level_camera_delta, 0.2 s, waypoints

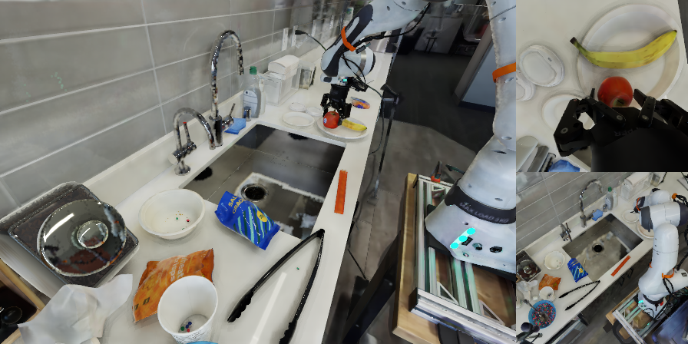R 357 472 1029, 0 100 0, 52 0 -85, 88. Camera 677, 3 60 80, 100 -6 0

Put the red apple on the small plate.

R499503501500500500465
